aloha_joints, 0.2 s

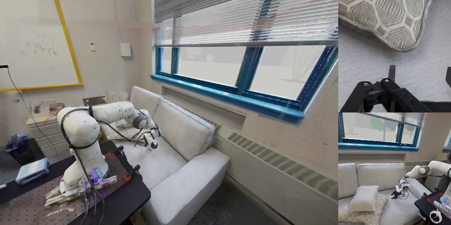R joints 11 93 10 -68 106 148 19, 575 295 32, 30 71 -64, 92 -39 0, 70. Camera -13 -613 1000, 63 64 -44, 73 -69 4
[0.185, 1.631, 0.178, -1.179, 1.850, 2.580, 0.324, 0.81]

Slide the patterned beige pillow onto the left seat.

[0.213, 1.645, 0.168, -1.136, 1.849, 2.593, 0.364, 0.80]
